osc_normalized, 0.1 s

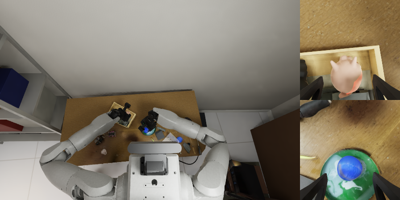R 405 29 81, -25 28 -93, 72 69 1, 63. L 529 193 71, 37 -30 -88, -60 -80 2, 69. Camera 67 21 1315, 43 -2 -90, -3 -100 1

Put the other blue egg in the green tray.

[-0.011, -0.086, 0.030, 0.008, 0.002, -0.015, -0.41, 0.002, 0.002, 0.053, 0.000, 0.000, 0.000, -0.55]
